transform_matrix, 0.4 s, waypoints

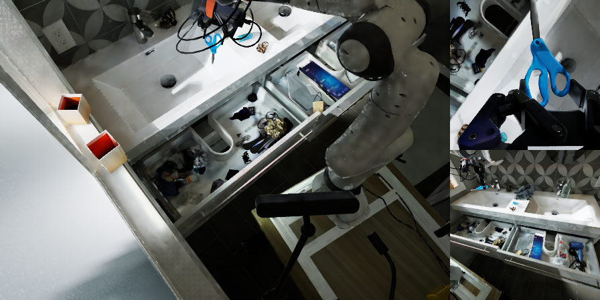R 606 159 200, 6 23 -97, 66 72 21, 62. Camera -138 545 972, 39 -23 -89, -50 -87 1
matrix: -0.750 0.659 0.056 0.606 0.652 0.722 0.233 0.159 0.113 0.211 -0.971 0.200; gripper: 0.062

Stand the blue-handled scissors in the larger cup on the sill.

matrix: -0.968 0.214 0.132 0.582 0.248 0.898 0.364 0.268 -0.040 0.385 -0.922 0.239; gripper: 0.023
